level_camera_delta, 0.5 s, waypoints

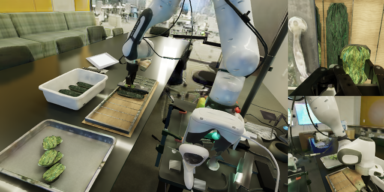R -31 484 948, -1 100 1, -27 1 -96, 39. Camera 586, 6 50 86, 99 -12 0

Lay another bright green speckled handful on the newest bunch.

R498505523499498500461
